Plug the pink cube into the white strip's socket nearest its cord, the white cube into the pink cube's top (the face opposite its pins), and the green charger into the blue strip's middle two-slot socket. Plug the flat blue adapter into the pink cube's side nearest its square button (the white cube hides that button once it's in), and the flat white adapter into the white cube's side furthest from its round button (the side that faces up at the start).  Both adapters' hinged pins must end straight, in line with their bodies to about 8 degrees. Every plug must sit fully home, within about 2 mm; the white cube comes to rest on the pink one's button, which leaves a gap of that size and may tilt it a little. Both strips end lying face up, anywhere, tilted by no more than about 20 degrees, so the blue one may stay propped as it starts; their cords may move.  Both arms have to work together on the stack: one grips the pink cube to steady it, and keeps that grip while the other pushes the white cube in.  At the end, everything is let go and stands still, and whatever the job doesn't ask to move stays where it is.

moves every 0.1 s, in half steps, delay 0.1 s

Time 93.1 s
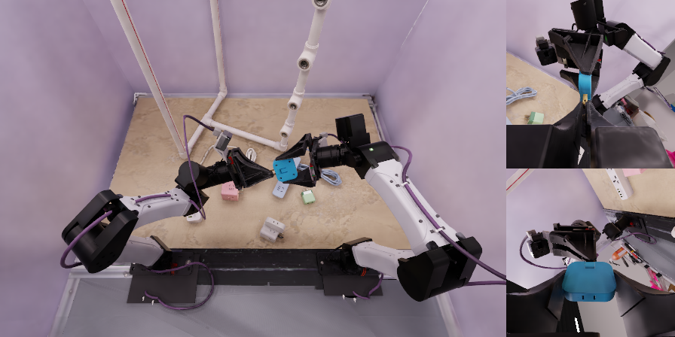C561 R516645327410542510529577443065 L509644325594471515495441419005

L501504497
L501504497
L501504497
L501502497
L501502497
hold
R502500499 L502500499500500500494
L501498497500500500539
L500500500500500500539
L498500501500500500533
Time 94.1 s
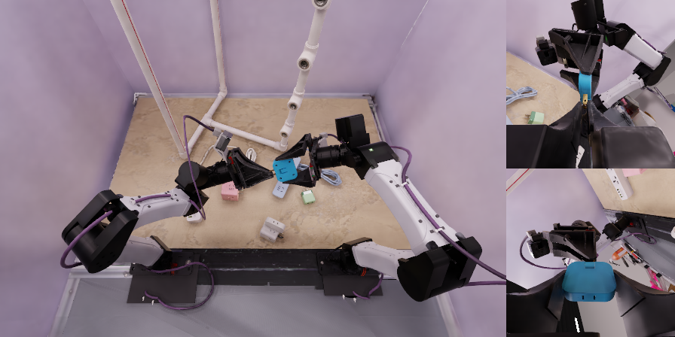C561 R516645327410542510529577443065 L509644325594471516495441419025

L500500500
hold
hold
hold
L484504498
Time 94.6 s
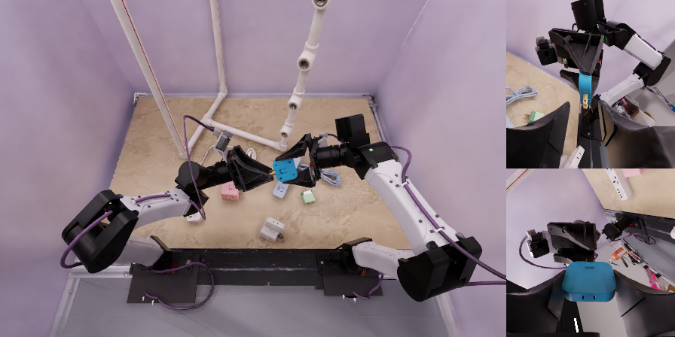C561 R516645327410542510529577443065 L509644325594471516495441419043

L470508496
L444520492501500502504
L425518489505500502500
L420524496512502508511
L423528504517502514508
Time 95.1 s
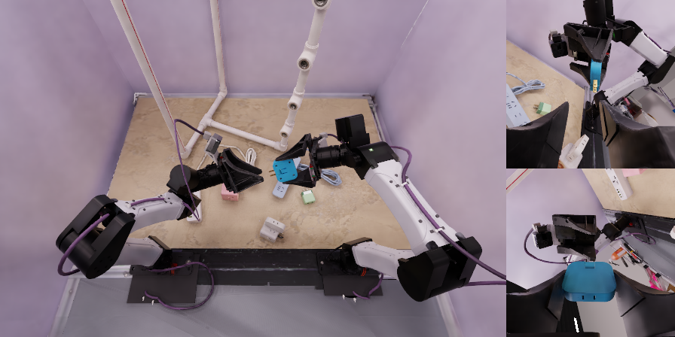C561 R516646327410542510530577443065 L501649327594474521501440420048

L432536508520504520506
R486502504504498489490 L436548509520504526511
R475504507508494479490 L439556511523504532511
R466506513511492471490 L440562513522502534508
R462508519515492465490 L437566517520502535510
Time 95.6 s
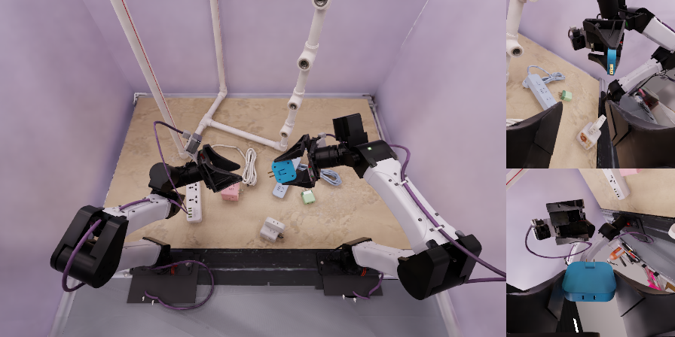C561 R514646326411545508534576444065 L486655332596482523511449415065

R466516522516496462490 L438572519518502536509
R470520520515496460490 L439574520515502535507
R468526521516496458490 L439572520515502535506
R467530525517496455490 L437566521518502536505
R471530524516496458490 L444554521518504531500
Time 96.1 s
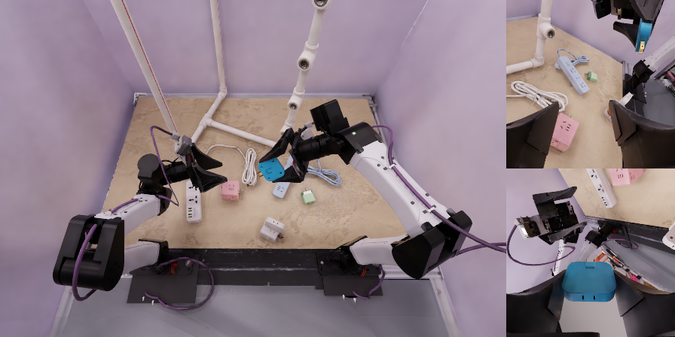C561 R506647328421561504552571453065 L473667338596499529526461412077

R469536525518496457490 L445548524520504530500
R469540525519496454490 L442552523520504530500
R475536522519496459490 L454546516513506525500
R474538525519496459490 L450548516513506525509
R477540528521496458490 L450554516511506526509
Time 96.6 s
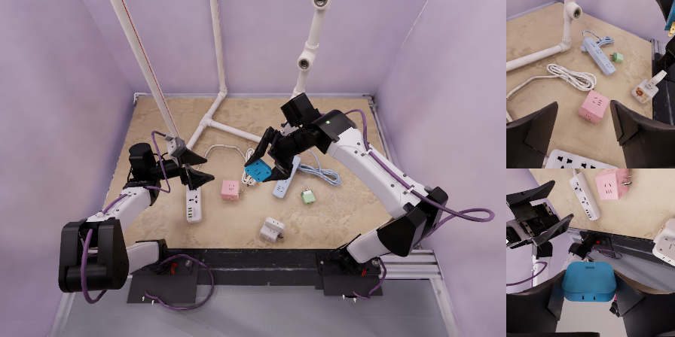C561 R498653330437578504571560463065 L460677346593515535537479409081

R476538526520496461490 L448550516512504523507
R476542524520496461490 L446550517515504524500
R478544525520496461490 L445550520516502526500
R476542526520496461490 L440550527518500527500
R469552529524494455490 L456534519513502520500
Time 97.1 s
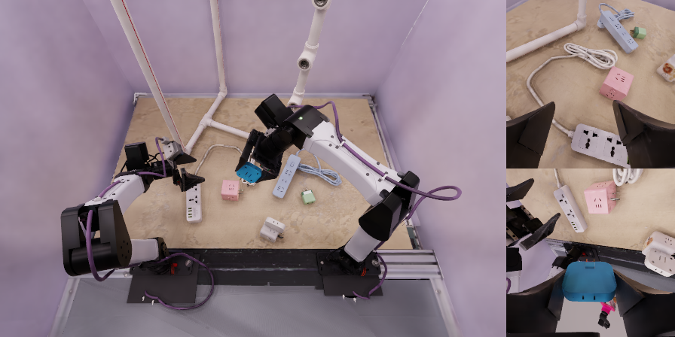C561 R492660332452588506583547471065 L450686350589526538542492409087

R465564529526492449490 L477516508509504511500
R463576530526490445490 L496500502504506505500
R467582530526490445490 L503492501503506501500
R484562527522494455490 L503490501
R494554527522496460490 L503488503
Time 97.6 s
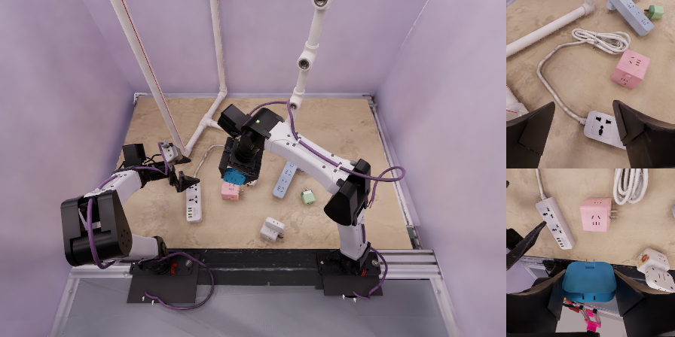C561 R482672334474596510595527483065 L445691352586532540542500409087

R498540525521496464490 L503490501
R494536527523496468490 L504494498
R494538520519496470490 L505498496498502495500
R500534515516496473490 L505498496
R505526515516498477490 L505496498
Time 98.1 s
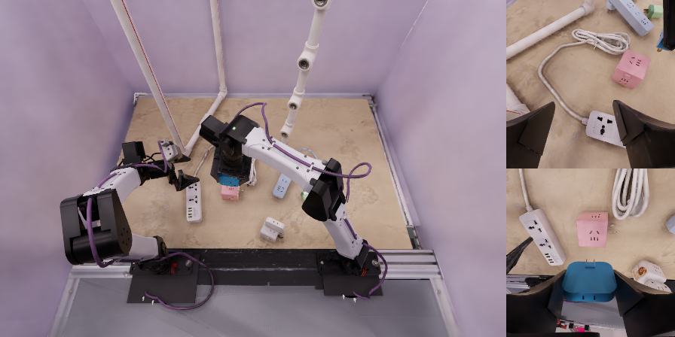C561 R478682336490598515599512489065 L445690352586532539541500409087

R507518516516500482490 L504496498
R506516515515500485490 L504496498
R505518515513500485490
R502520514513500485490
R502520514513500485490
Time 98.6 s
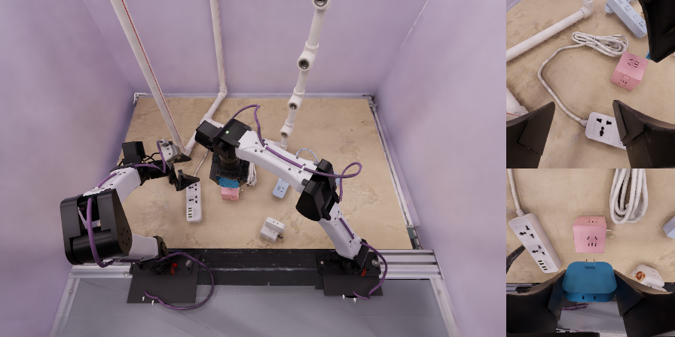C561 R478685337494598517599507490065 L446689352587530538540500409087

R501514513512500488490
R503506512513500490490 L499504498
R504502514512500493490 L500504496
R504500514512500493490 L500504496
R504500514512500493490 L500504496
R504500514512500493490 L500504496
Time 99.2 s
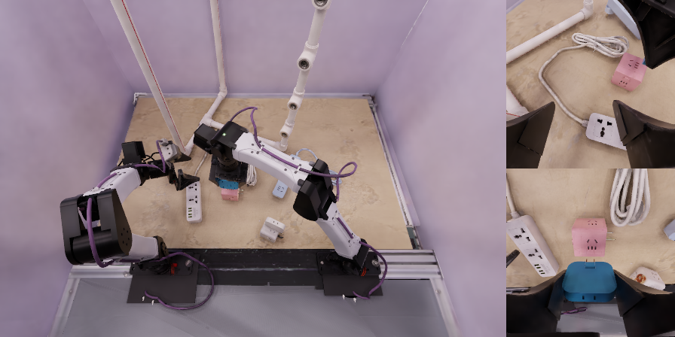C561 R477687337497598518599505490065 L446689352587530539541500409087

R505500511512500493490
R504502509508500494490
R505502507505500496490
R504502505
hold
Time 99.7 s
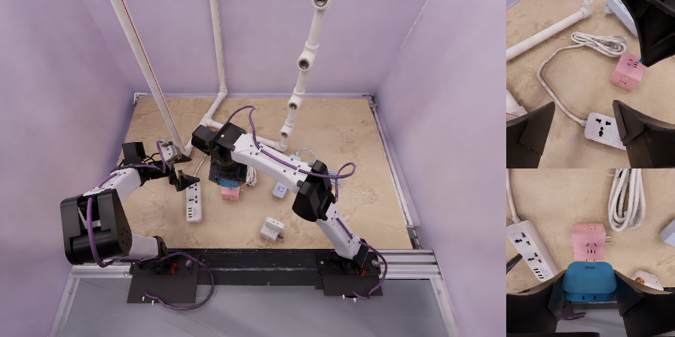C561 R478687338499597522600503491065 L446689352587530538541499409087

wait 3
R501504502
R502508504
R502514504
R501520502
R500522500
R500516500
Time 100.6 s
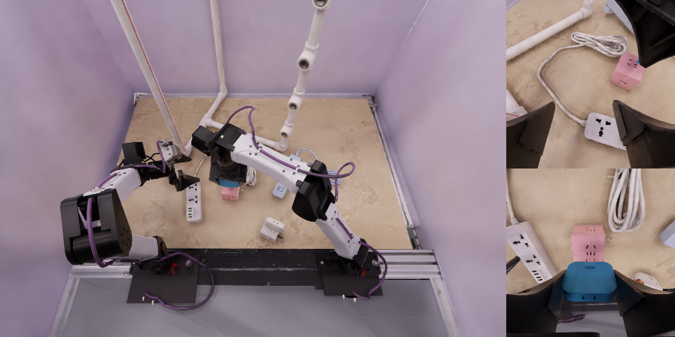C561 R478688338500597523600502492065 L446689352587530538541499409087

R498508501
R498504501
R500504500
R502504499
hold
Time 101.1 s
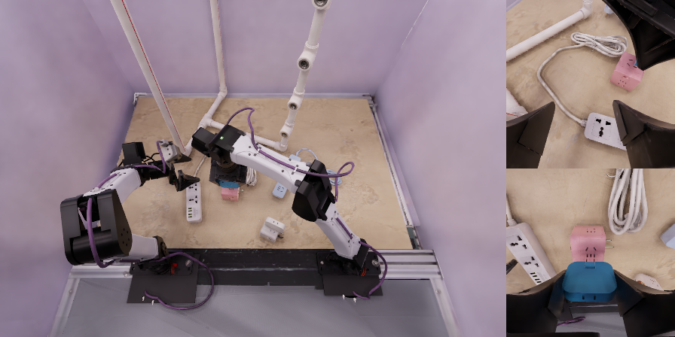C561 R478690338500597522600502492065 L446689352587530538541499409087

hold
R498490501
R498488501
R500488500
R502488499
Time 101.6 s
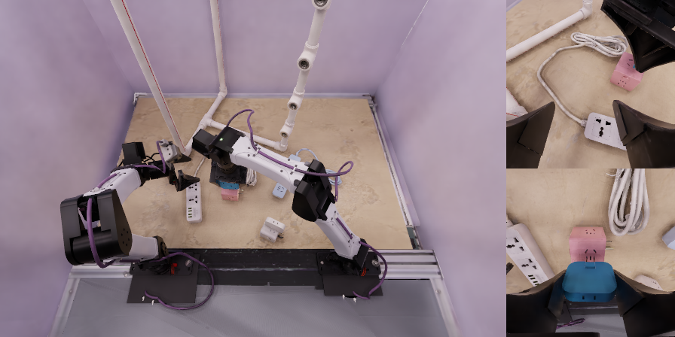C561 R478692338501597522600501492065 L446689352587530538541499409087

R502488499
R502490499
R500492500
hold
hold
